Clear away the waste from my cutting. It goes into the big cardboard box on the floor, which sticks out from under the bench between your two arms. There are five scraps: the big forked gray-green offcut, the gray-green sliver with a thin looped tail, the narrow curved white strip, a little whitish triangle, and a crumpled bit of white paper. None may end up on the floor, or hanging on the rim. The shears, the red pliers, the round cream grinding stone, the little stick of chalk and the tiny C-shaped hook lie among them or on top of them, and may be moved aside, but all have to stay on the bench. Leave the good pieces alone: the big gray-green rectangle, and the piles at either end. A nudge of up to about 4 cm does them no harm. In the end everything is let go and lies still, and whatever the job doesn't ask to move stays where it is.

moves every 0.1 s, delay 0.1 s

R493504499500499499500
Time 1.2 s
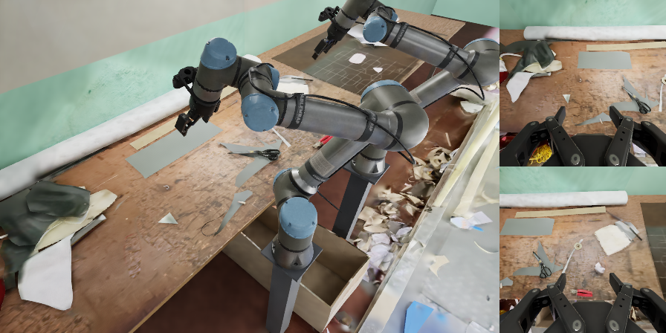C544 R578640575465588530566500575088 L456641440465589530566500575088

R473514497498495497500
R444530491496490494500
R418549482494484490500
R401565470494481488500
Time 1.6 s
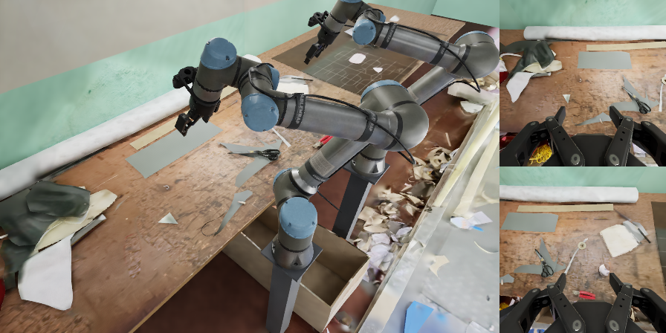C544 R565647573467591525559500580088 L456641440465589530566500575088

R394582456494478486500
R396596441494477485500
R436565458496485490500
R445569452496485489500
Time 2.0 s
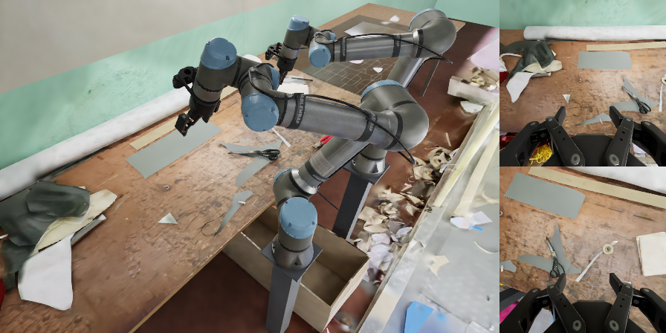C544 R525681554481598509533498594088 L456641440465589530566500575088

R448579443497484489500
R440607422496479485500
R459594431497483488500
R475576444497486489500
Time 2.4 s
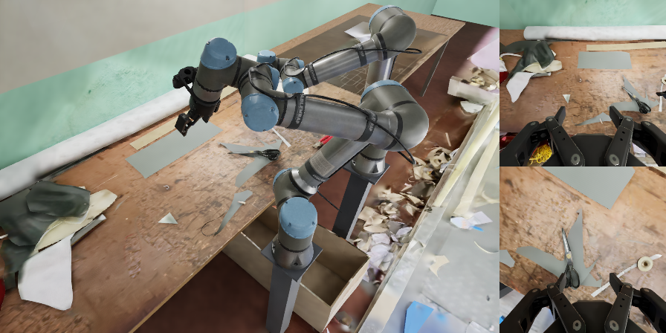C544 R509707535492600502515499599088 L456641440465589530566500575088

R487547465499492494500
R495521484500496497500
R499505497
R500501500
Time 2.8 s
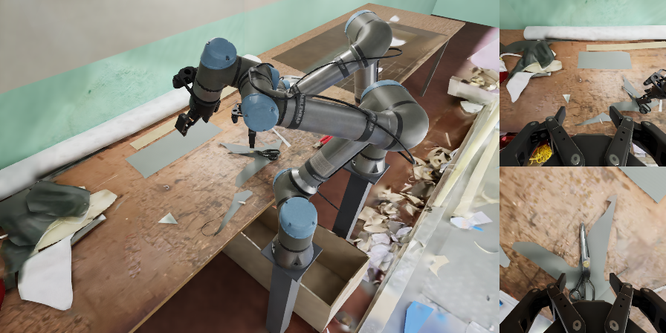C544 R505723523500600500505500600088 L456641440465589530566500575088

hold
hold
R502516500
R509546501500498500500
R513558501500497500500
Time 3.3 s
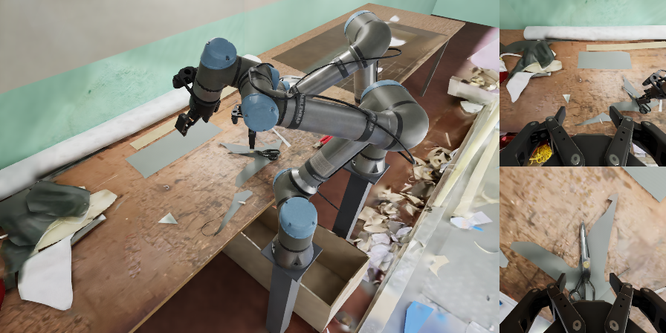C544 R505727523500600500505500600088 L456641440465589530566500575088

R510538501
R503511500
hold
hold
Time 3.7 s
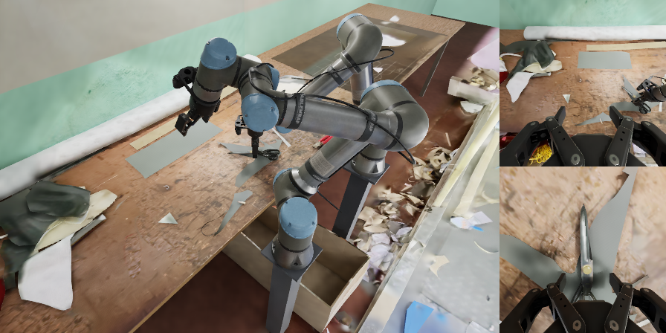C544 R508739523500600500502500600088 L456641440465589530566500575088

hold
R500500500500500500460
R500499500500500500460
R500499500500500500460
R500499500500500500460
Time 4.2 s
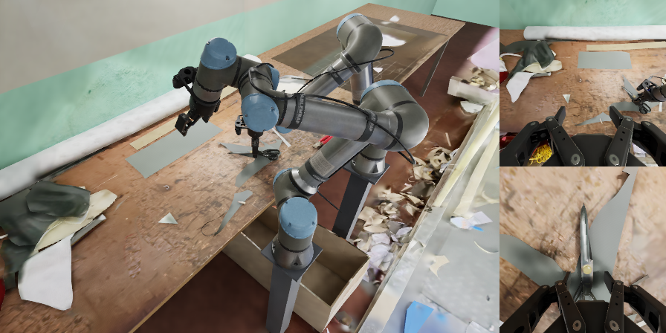C544 R508739523500600500502499600062 L456641440465589530566500575088

R499499500500500500460
R500499500500500500460
R500499500500500500464
R500499500500500500476
